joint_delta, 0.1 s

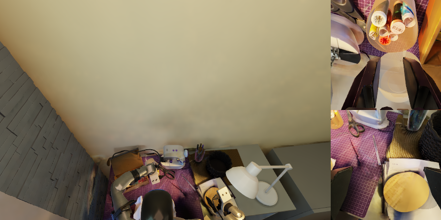R joints 13 -36 -69 -48 14 75 84, 164 -272 198, 74 35 -58, 39 -92 -5, 82. L joints -103 43 -100 10 19 -8 -55, 361 65 107, 41 2 -91, -25 96 -9, 26. Camera -88 -34 1122, 69 0 -72, -3 -100 -3

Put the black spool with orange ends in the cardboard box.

L494476489527518479503500
